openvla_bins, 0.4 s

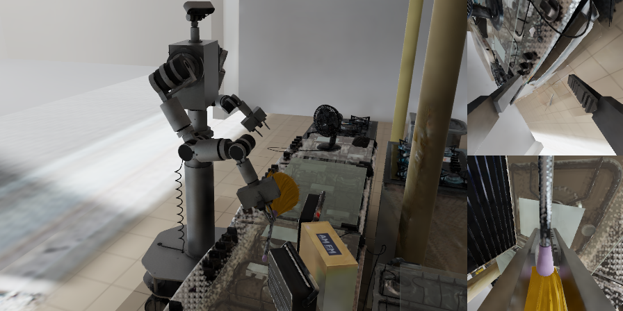R 144 238 1562, 45 87 22, -87 37 33, 12. L 191 -148 2538, 62 63 47, -71 71 -2, 57. Base. Head -39 45. Camera 870, 0 -94 -34

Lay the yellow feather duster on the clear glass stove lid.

162 100 210 128 122 126 0 128 128 128 128 128 128 186 128 128 128 128 128
